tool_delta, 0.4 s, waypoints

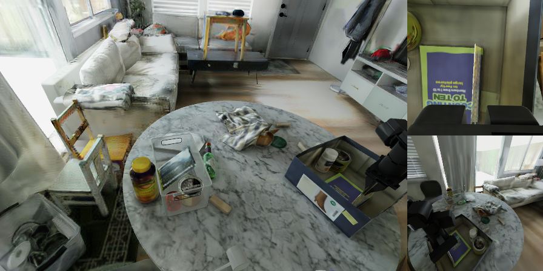R 550 501 374, 17 98 11, 49 1 -87, 1. Camera 604, 4 63 78, 100 -6 0

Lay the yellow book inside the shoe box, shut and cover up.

R506498509489507499499
